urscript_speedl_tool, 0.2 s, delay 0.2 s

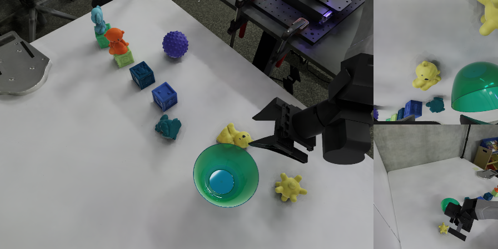R 155 505 238, -47 88 7, -26 -6 -96, 69. Camera 627, -1 89 45, 100 1 0

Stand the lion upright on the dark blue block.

speedl(in_tool([0.022, -0.004, 0.021, 0.00, -0.13, -0.02]), a=5)
rq_move(18)
